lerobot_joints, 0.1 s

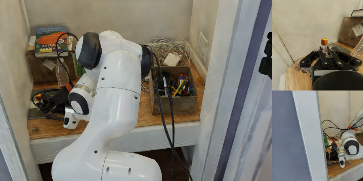R joints -13 52 27 -109 114 131 10, 636 316 60, 47 86 -20, 88 -48 0, 25. Camera -445 -40 961, 78 -5 -62, -7 -100 0
{"j1.pos": -12.8, "j2.pos": 52.4, "j3.pos": 27.0, "j4.pos": -109.3, "j5.pos": 114.2, "j6.pos": 130.8, "j7.pos": 10.2, "grip.pos": 28}

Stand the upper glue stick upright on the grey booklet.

{"j1.pos": -12.4, "j2.pos": 53.2, "j3.pos": 26.7, "j4.pos": -108.5, "j5.pos": 115.3, "j6.pos": 130.4, "j7.pos": 9.5, "grip.pos": 0}
